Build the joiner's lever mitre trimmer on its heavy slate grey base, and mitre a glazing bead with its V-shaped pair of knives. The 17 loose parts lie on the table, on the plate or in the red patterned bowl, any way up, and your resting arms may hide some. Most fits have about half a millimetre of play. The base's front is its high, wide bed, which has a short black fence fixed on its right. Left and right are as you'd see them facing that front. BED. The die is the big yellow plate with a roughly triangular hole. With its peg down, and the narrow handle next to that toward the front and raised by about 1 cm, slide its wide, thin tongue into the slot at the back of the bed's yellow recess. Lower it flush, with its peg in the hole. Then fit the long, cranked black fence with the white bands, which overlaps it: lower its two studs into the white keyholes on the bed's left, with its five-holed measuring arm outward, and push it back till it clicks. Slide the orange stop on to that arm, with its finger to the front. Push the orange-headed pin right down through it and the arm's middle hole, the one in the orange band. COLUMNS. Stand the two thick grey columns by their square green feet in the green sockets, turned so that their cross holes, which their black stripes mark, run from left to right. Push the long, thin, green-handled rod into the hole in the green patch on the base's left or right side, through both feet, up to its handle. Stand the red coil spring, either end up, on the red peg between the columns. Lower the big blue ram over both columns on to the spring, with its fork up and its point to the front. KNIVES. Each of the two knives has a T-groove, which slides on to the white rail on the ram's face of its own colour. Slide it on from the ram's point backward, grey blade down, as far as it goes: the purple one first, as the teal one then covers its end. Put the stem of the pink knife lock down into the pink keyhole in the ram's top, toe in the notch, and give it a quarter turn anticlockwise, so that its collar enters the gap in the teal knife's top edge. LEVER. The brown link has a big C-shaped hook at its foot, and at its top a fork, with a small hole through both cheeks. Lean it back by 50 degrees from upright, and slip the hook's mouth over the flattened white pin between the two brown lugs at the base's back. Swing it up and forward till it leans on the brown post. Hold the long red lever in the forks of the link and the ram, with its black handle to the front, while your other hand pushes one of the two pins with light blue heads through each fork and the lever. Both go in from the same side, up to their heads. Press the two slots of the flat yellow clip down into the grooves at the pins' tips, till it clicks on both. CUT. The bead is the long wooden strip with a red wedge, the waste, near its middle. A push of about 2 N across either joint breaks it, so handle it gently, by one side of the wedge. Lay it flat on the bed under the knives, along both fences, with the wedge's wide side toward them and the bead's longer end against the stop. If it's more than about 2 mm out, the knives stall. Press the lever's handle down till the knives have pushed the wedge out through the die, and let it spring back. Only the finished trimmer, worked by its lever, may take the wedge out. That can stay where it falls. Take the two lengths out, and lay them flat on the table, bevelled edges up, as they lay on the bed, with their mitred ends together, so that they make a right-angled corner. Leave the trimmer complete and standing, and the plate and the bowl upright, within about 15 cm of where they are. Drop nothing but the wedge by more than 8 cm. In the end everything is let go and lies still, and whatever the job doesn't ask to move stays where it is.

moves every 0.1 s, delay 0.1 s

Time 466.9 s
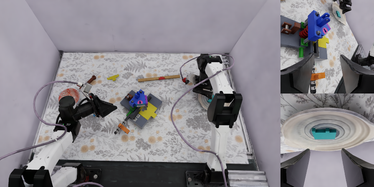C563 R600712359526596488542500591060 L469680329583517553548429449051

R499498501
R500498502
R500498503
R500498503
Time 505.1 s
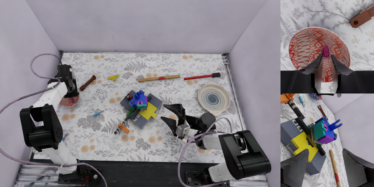C563 R525689322402499522513419557065 L401714359472588537595519526015

L496514499
L496513498
L496513498
L497511497
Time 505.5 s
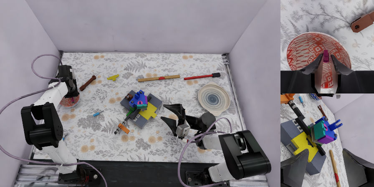C563 R525689322402499522513419557065 L401717360472588537594519527015

L497510497
L498509496
L498508495
L499507495
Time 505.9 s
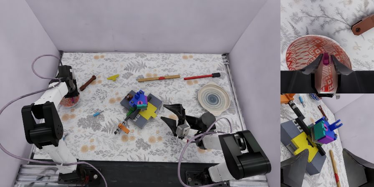C563 R525689322402499521513419557065 L400718361471588537594519527015

L499506495
L499506494
L499506495
L500504496
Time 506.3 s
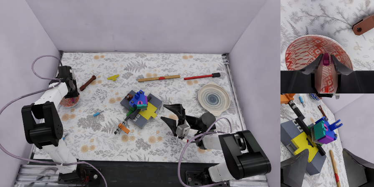C563 R525689322402499521513419557065 L400719360472589537594519527015

hold
hold
hold
hold
